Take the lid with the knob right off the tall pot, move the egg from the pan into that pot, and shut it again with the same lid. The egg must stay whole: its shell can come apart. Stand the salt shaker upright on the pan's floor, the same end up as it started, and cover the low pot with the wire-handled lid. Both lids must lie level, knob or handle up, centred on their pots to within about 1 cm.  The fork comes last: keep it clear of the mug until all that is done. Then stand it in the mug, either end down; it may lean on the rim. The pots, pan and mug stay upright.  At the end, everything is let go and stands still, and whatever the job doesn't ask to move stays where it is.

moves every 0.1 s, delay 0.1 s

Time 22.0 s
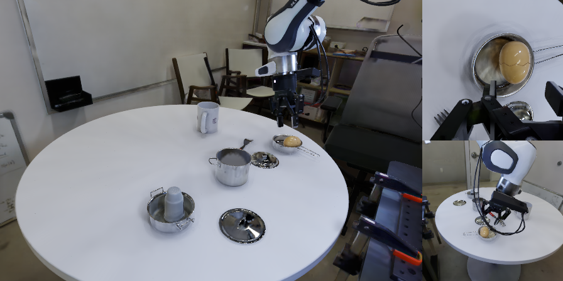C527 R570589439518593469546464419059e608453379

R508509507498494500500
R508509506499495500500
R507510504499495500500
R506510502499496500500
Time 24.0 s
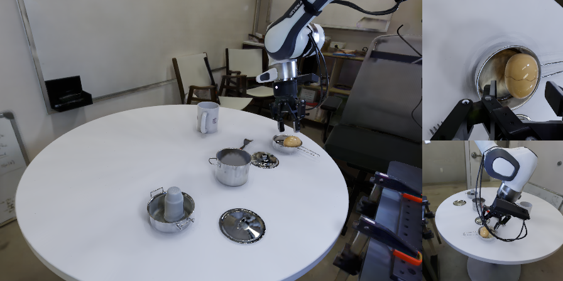C527 R573594440520593469551463422059e607456381

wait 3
R501502498
R502504497
R504509495500501499500
R506513493
R506516493
R505516493
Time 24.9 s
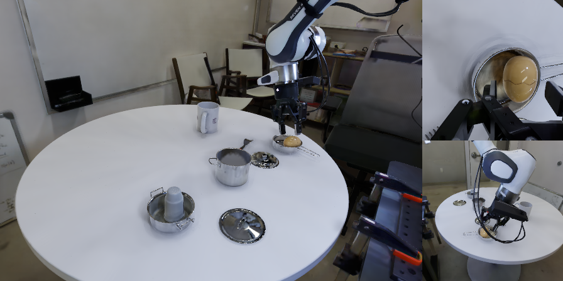C527 R574596439520593469551463422059e607456382

R504513495
R503511496
R502509497
R502508498
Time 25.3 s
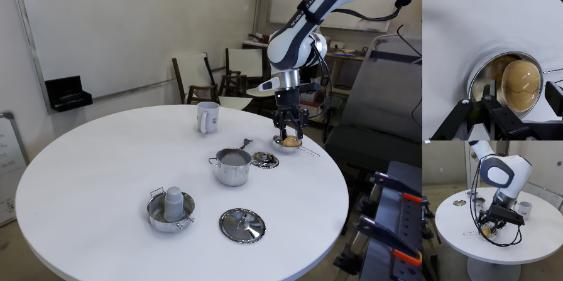C527 R575600437520593468551463422059e607457382

R502507498
R502507497
R502505498
R502504498
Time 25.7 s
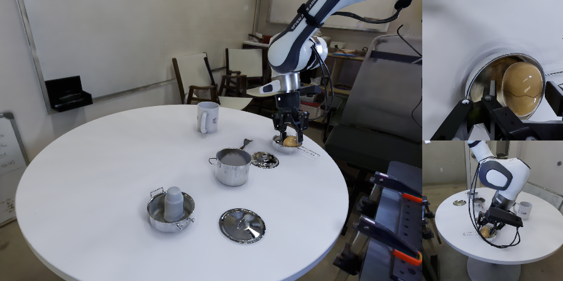C527 R576602436519593468551463422059e607458383

R502503499
hold
hold
hold
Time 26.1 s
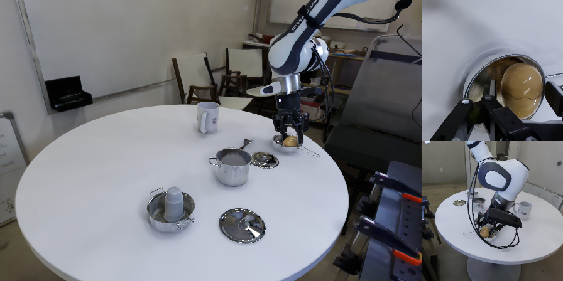C527 R576603436520593468551463422059e607458383

hold
hold
hold
hold
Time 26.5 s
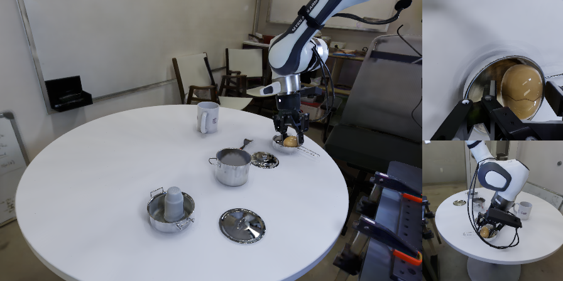C527 R576603436520593469550463422059e607458383

hold
hold
R499499500500500500460
R499499500500500500460
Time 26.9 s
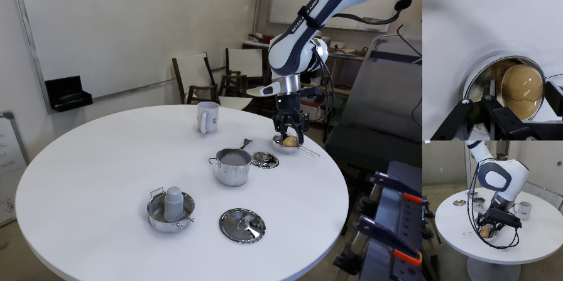C527 R576603436520593469550463422055e607458383

R499499500500500500460
R499500501500500500460
R500501500500500500460
R500501500500500500460
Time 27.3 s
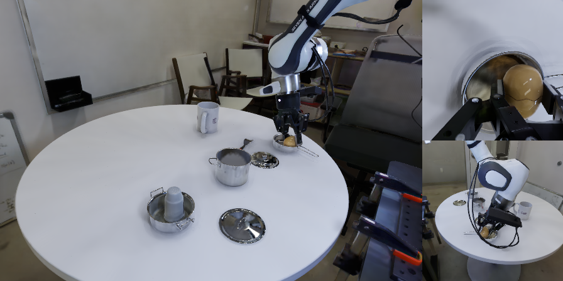C527 R576602436520593469550463422045e607458383

R500501500500500500460
hold
R499498501
R499496502
R497487504
R495479507
R486464506502506500490
R478450502503511500490
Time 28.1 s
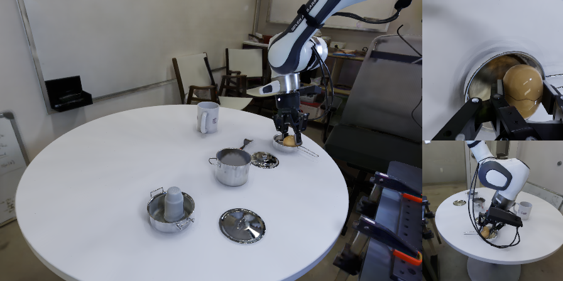C527 R575601438520593470549464421045e606456381

R468445488505517500490
R460446474506522501490
R460455462505523501490
R462464457505522501490
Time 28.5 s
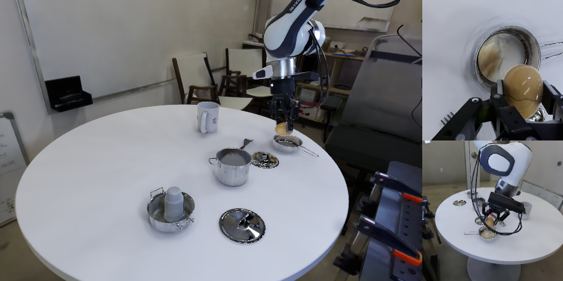C527 R564589436516595474534470411045e606450376

R471472461505518502490
R473477462505518502490
R473478462506519502490
R476480465505518502490
